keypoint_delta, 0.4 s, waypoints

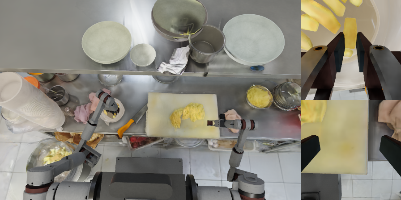R 387 1202 307, 1 97 26, 100 1 -6, 78. L -244 1276 399, 8 100 -2, 99 -9 -11, 15. Camera 1304, -1 93 36, 100 1 0

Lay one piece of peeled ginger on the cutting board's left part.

R500500500 L499450502497500500506500500
